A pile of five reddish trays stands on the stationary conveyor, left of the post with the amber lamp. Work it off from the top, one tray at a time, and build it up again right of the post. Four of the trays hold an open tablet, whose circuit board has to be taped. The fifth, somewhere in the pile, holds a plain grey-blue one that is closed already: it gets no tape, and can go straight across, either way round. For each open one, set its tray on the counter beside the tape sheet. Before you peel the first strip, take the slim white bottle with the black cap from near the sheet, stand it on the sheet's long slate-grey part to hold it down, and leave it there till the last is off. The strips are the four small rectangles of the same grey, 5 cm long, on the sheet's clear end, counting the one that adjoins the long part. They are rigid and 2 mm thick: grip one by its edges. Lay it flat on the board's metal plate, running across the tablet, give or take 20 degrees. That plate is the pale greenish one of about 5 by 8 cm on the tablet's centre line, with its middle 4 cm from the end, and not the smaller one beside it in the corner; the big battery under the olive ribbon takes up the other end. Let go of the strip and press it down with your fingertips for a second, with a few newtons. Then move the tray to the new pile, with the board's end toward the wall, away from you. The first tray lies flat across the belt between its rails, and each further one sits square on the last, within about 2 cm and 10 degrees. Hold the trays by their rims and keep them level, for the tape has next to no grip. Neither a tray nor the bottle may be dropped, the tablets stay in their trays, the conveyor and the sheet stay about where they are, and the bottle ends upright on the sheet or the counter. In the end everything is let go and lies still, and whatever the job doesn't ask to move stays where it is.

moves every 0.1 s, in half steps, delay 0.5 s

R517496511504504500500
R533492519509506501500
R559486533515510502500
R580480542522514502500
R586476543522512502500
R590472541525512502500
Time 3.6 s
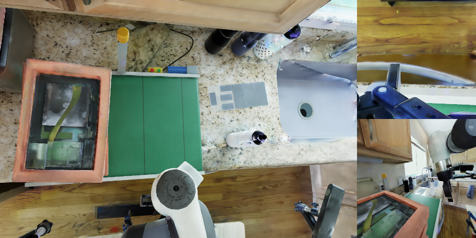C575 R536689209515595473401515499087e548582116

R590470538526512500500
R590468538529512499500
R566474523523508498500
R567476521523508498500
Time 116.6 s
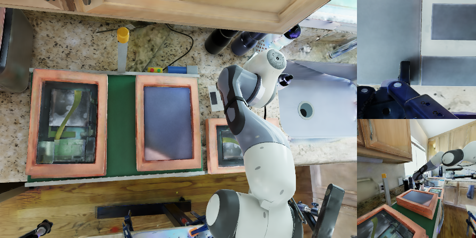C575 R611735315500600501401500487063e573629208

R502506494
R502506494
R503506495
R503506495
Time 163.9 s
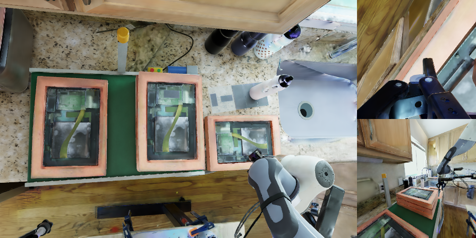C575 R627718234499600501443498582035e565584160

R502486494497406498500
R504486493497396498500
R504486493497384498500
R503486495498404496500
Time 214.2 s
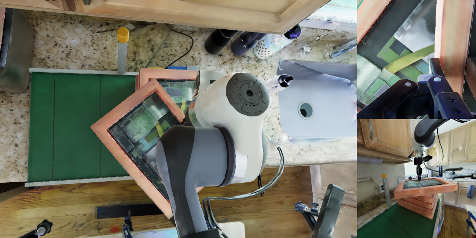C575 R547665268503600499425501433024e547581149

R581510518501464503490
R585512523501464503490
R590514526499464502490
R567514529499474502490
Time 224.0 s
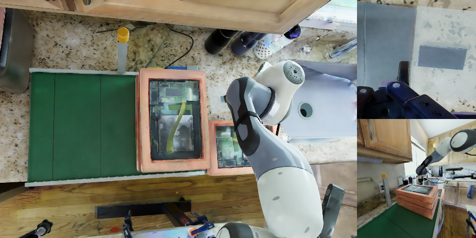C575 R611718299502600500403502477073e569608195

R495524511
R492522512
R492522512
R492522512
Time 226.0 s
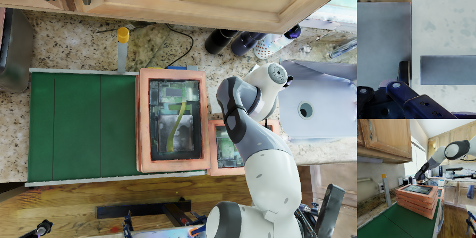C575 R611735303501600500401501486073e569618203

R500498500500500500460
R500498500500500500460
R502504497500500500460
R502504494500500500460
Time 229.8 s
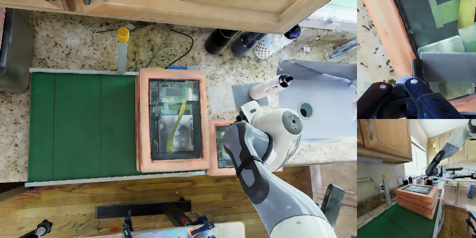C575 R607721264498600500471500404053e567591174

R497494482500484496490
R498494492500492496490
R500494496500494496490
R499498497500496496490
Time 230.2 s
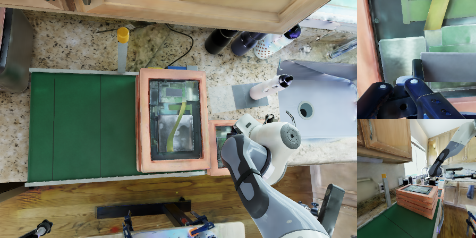C575 R606722256498600500492500400053e566588170

R500500500
R502504501
hold
R502498504
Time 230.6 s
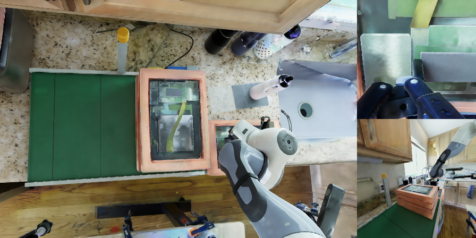C575 R605725253498600500501500400053e566588169

R503496507
R503494507
R503492507
R503492507
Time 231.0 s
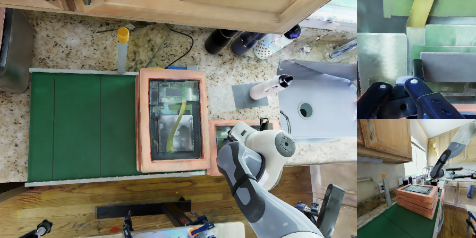C575 R604726252499600501502501400053e566588169

R503492507
R503492507
R503492507
R502494504
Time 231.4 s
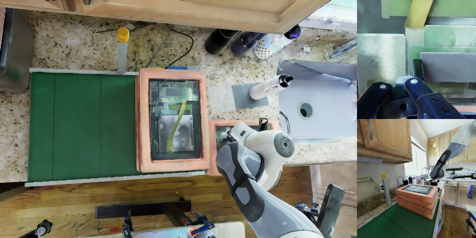C575 R604727251499600501502501400053e566588169

R502496501
R498498499
hold
hold
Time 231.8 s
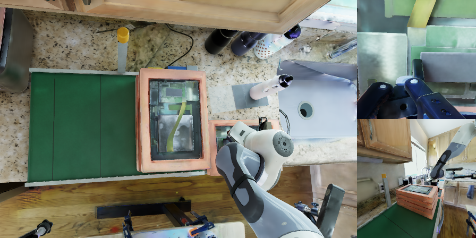C575 R605727252500600501504501400053e566588169

hold
hold
hold
hold
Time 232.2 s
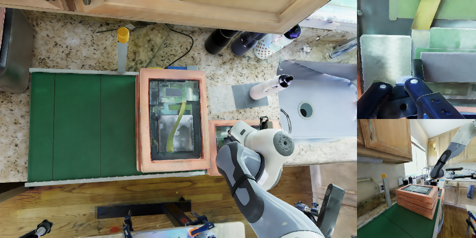C575 R605726253501600501503501400053e566588169

hold
hold
R498504499
R497508498497500501490
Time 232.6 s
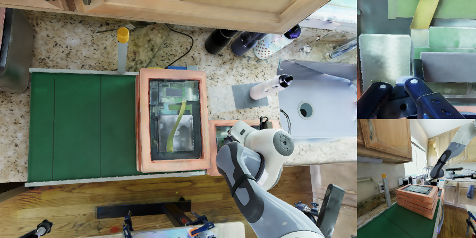C575 R605726252500600501503501400053e566588169

R495512497
R495514497
R496512500500500500520
R497512501500498500520
R497512501500498500520
R497512501500500500514
R498512499
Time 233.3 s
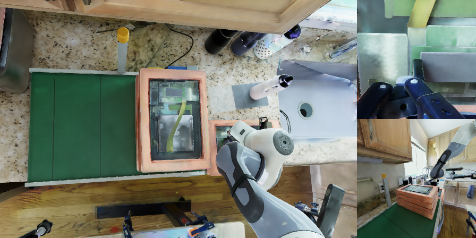C575 R604726252500600500503500400053e566588169

R500512500
R499508502
R501504503
R501502506
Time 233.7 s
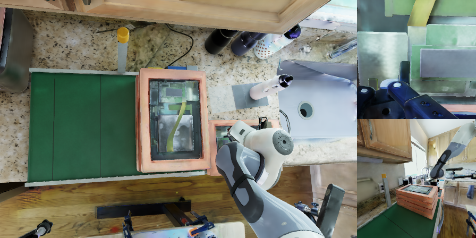C575 R604726252500600500503500400072e566588169

R501500506
hold
R502490504
R507482504
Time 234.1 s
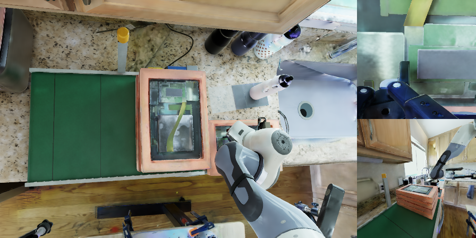C575 R604728251500600499503499400073e566588170

R507478504
R506474502
R504476498
R502476494
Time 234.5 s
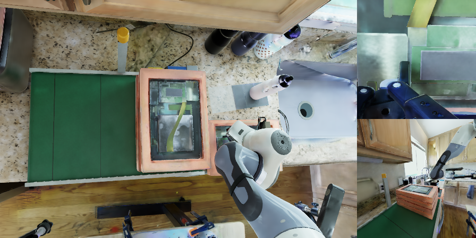C575 R604728252500600500503500400073e566588170

R501478491499500502460
R501480491497500501460
R501480491497500501460
R499482490497500501460
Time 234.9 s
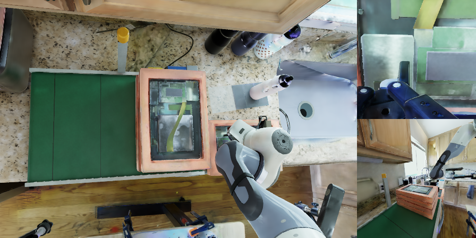C575 R605727253500600500503500400073e566588170

R500482488497500501462
R501482491497500501468
R503486492499500502482
R503492495
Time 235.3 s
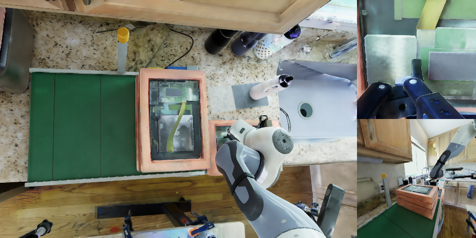C575 R605727254501600501503501400046e566588170

hold
R499504497
R498506499
R498506499
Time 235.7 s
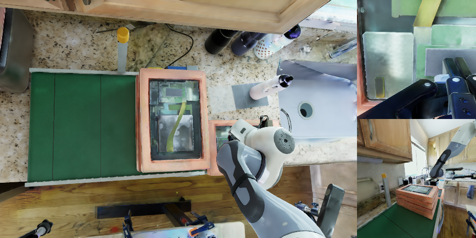C575 R605725253500600500503500400001e566588169

R498506499
R498506499
R498506499
R499512502
R501516503
R500516504
R501520506
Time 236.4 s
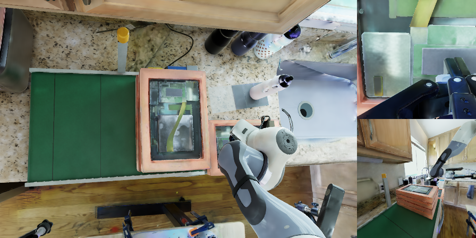C575 R605724252500600500503500400000e565587168

R502522508
R504520509
R504522509
R502522511
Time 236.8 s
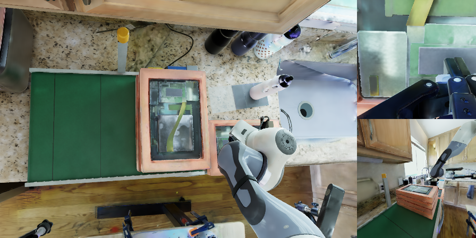C575 R605724251500600499503499400000e565587168

R502518511
R502514511
R502512511
R502512511
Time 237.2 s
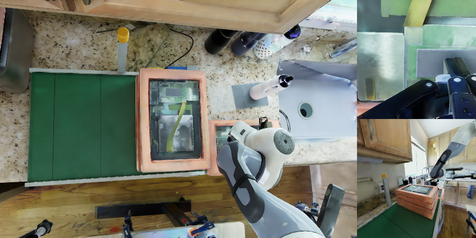C575 R605726251500600498503498400000e566588169

R502512511
R502512511
R502512511
R502512511
R502512511
R502512511
R502512511
R502512511
R504512509
R502512511
R504512509
R502512511
R502512511
R502492511
R504472509
R519444529503500499514
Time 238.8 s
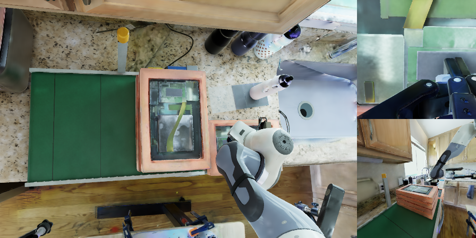C575 R605727251500600499503499400000e566588170

R536418547503500499510
R551426561500500500540
R560444566499502502540
R564468571499502502540
R547490556496502502528
R549504560496500502515
R552508567
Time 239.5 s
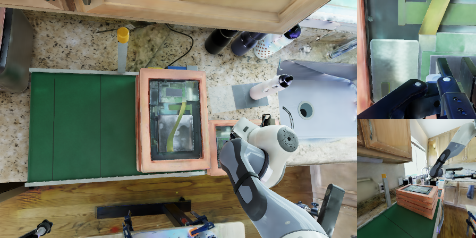C575 R608723255500600500504500400012e567588170

R557504570
R549500560
R539512546
R526522533
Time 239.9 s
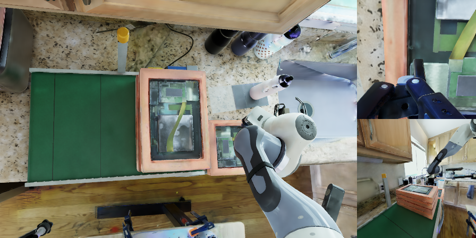C575 R616717264501600502503502400052e569590172

R517528522
R513526518
R511520516
R512510515
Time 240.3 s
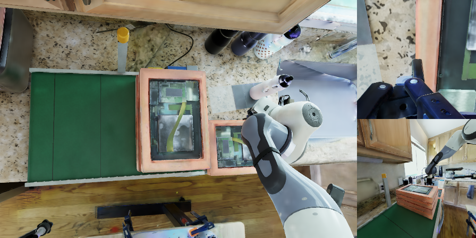C575 R623718272501600502503502400053e574595179

R510508514
R510508511
R508510510
R508512510
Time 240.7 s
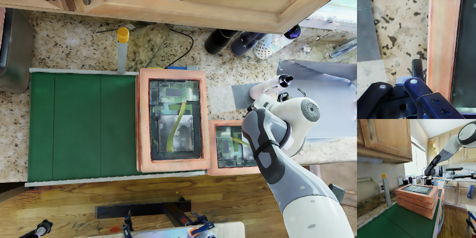C575 R625723275500600500503500400053e576599183

R508508510
R508502510
R508498510
R508494510
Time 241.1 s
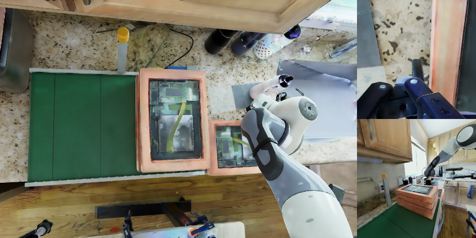C575 R625726275500600500503500400053e577601185

R506494509
R504496505
hold
hold
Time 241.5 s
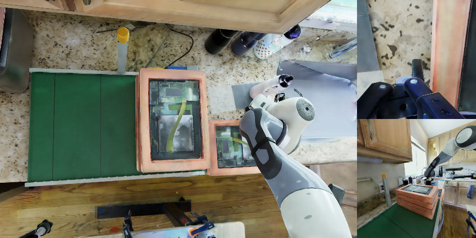C575 R625728275500600500503500400053e578602186

R499502494
R499500494
R499498494
R499498497
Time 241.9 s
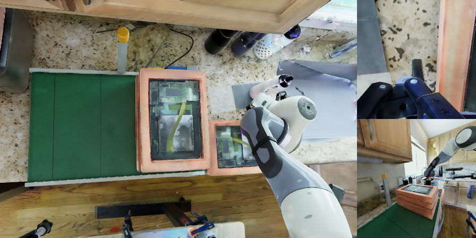C575 R626727277500600501503501400053e578602186

hold
hold
R501498498498500499460
R501498498500502500460
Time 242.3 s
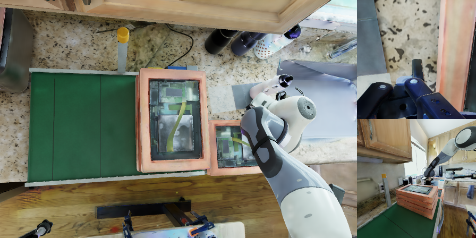C575 R626728277500600501503501400053e578602186

R500498500500502500460
R500500500500502500465
R498500499500502500475
R498500499500502500475
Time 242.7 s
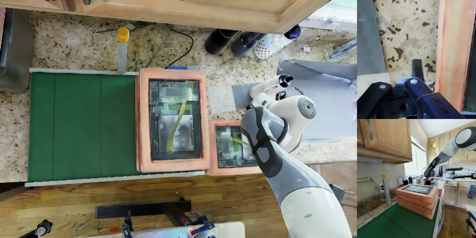C575 R626727277500600500503500400053e578602186

R498500499500502500475
hold
hold
hold
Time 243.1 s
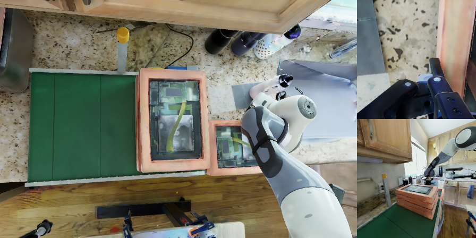C575 R626727277500600500503500400025e578602186

hold
R498490499
R498480499
R498452499
R498424499
R498380499
R498346499
R498324496
R497318493
R497322493
R497328493
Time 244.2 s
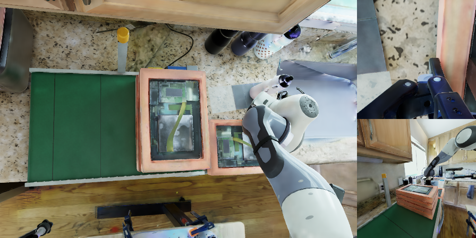C575 R627724277500600499502499400025e577601185

R498338496
R498344499
R499370502
R500394504
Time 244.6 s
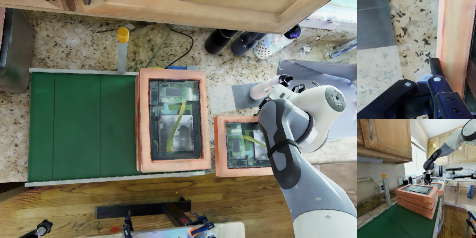C575 R627702277500600499501499400025e574595179

R500434504
R500462504
R498480503
R498486503
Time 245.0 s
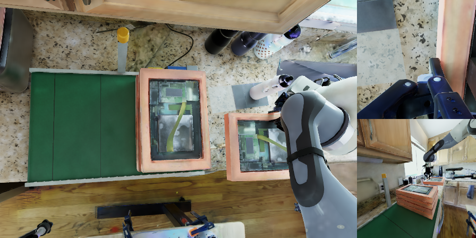C575 R627679276500600499501499400025e571591173

R498486503
R498486503
R498486503
R498488503
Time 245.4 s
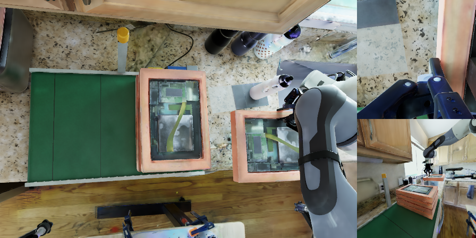C575 R627670276500600499501499400025e570590172

R497492501
R497496501
hold
hold
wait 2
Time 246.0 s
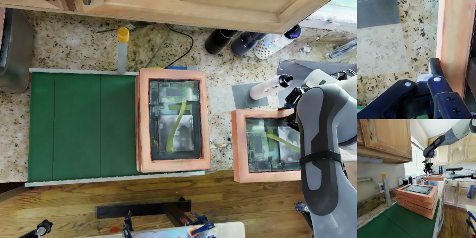C575 R627668276500600500501500400025e570590172

hold
hold
hold
R481500497500508500490
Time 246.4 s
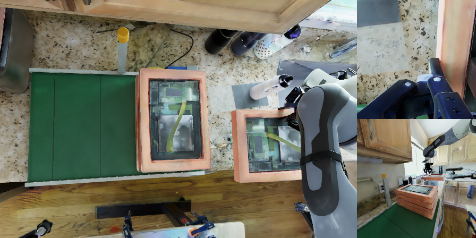C575 R627668277500600500502500400025e570590172

R463498495500514500490
R433498490500526500490
R410498485500536500490
R408498484500536500490
R405498482501538498490
R405500482503542499490
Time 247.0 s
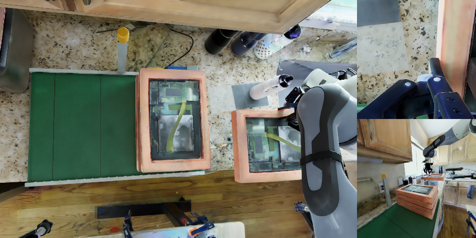C575 R626668277500600500502500400025e570590171

R412502482503540499490
R410504485504542498490
R407504486504546498490
R419504489506542499490
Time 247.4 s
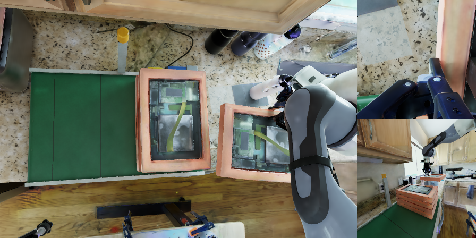C575 R615667276499600499488498401025e566588169

R423504491506546499490
R426502493506550499490
R436504497506556499490
R442504501504558500490
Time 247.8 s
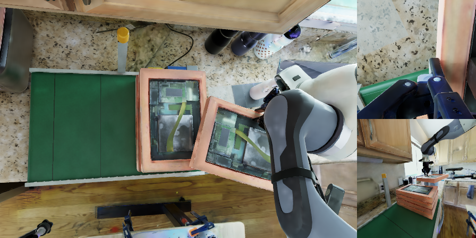C575 R601666274500600497469497405025e561585164

R450504504506560502490
R454504506506560502490
R454504506506560502490
R451504507506560502490
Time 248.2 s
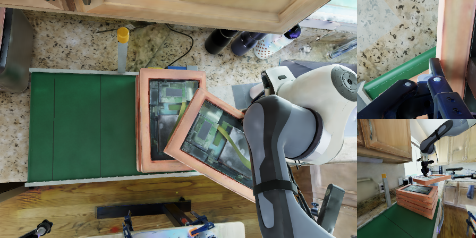C575 R590666273500600497449498414025e557583160

R451502507506560502490
R451502507506560502490
R451502507507560500490
R451502507509560501490
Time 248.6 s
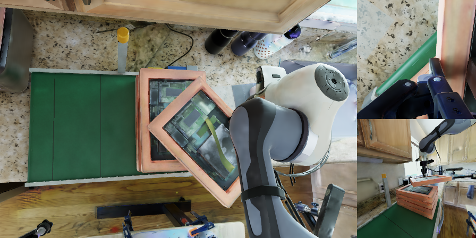C575 R583666273501600497426498432025e556583159

R451502507509560501490
R451502507508560503490
R462520507506546502490
R474534507508532503490
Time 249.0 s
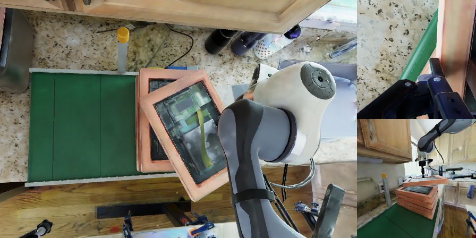C575 R576666273501600496410499456025e554582158

R484544506508520503490
R488544507508516503490
R490536508505514503490
R489526510505512503490
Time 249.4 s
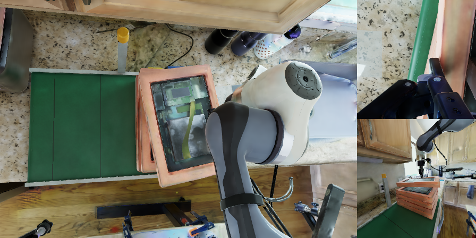C575 R570667273501600497401501483025e553582157

R489522514505508503490
R489522517508508503490
R491524518508506503490
R491528518508506503490
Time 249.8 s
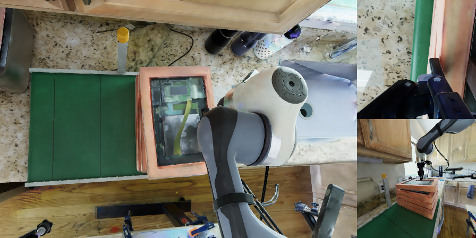C575 R568671273501600497400501491025e553582157

R490526515505506503490
R489520517505506503490
R491514518505506503490
R491514518505506503490
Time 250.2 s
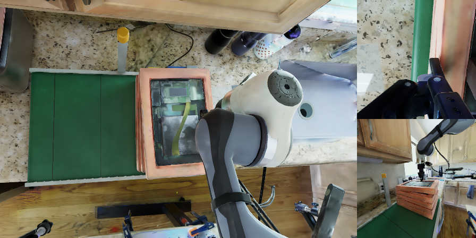C575 R568675272501600497400501493025e553582157

R491514518505506503490
R491514518505506503490
R490512515505506503490
R492508512503506502490
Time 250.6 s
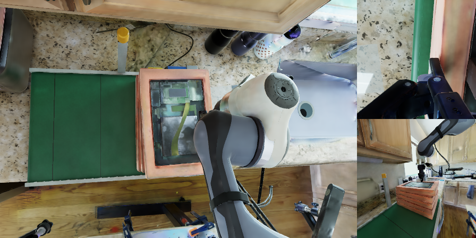C575 R568676272501600497400501493025e553582157

R497502505
hold
hold
hold
hold
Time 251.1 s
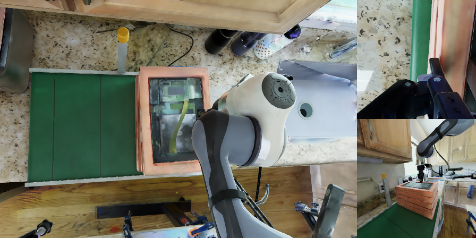C575 R567678273501600499400501495025e553582158

hold
R502498501500500500514
R502498501500498500511
R502498501500498500511
